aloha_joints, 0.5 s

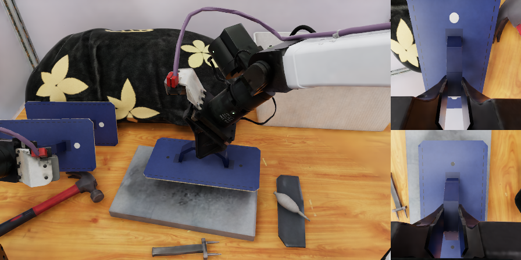R joints 39 94 68 -30 -27 -34, 264 -12 126, 8 67 -74, 99 -14 -2, 20. L joints 27 45 19 -16 40 108, 263 343 114, 79 -33 -52, -56 -3 -83, 20. Camera -155 -23 549, 75 4 -67, 3 -100 -2
[0.472, 0.786, 0.323, -0.287, 0.705, 1.878, 0.22, 0.686, 1.644, 1.189, -0.531, -0.476, -0.596, 0.22]

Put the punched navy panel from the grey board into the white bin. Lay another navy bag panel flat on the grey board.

[0.480, 0.780, 0.350, -0.310, 0.740, 1.897, 0.00, 0.681, 1.619, 1.192, -0.553, -0.500, -0.613, 0.00]
